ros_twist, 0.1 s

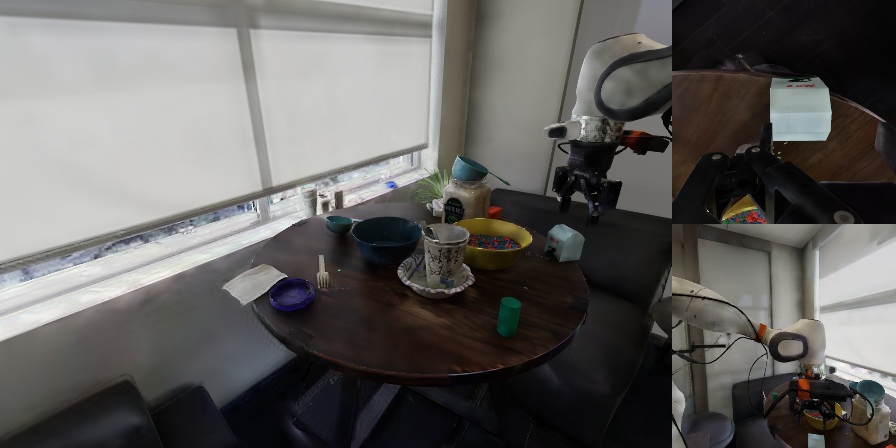R 434 -207 100, -1 -1 -100, -79 62 0, 76. Camera 307 623 401, 68 -62 -39, -69 -72 -6

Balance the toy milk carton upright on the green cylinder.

twist: {linear: {x: 0.000, y: 0.000, z: 0.000}, angular: {x: 0.00, y: 0.00, z: 0.00}}
gripper: {position: 0.076}
